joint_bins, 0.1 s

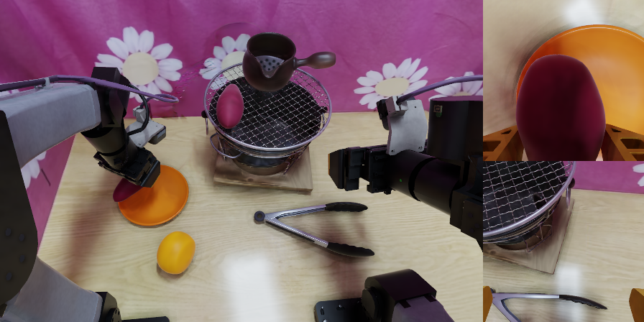R joints 6 34 44 -50 1 1, 214 -208 215, 76 7 -65, 9 -100 0, 92. L joints -3 92 59 -48 4 27, 302 202 64, 15 -8 -99, -51 -86 -1, 48. Camera -49 44 585, 58 -10 -81, -9 -99 6

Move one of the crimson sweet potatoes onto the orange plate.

128 128 128 128 128 128 255 128 129 126 127 128 128 119
